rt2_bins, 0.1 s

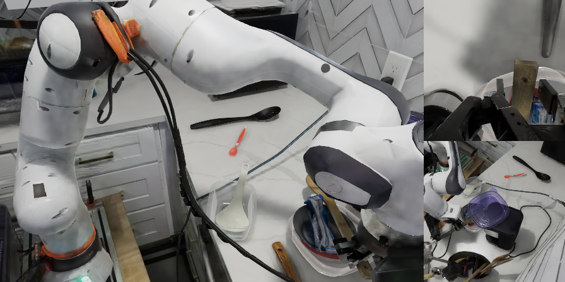R 509 -391 82, 21 15 -97, -90 41 -13, 44. Camera 118 -554 592, 35 74 -58, 90 -44 -2

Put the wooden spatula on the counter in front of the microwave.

0 128 128 128 128 128 128 125
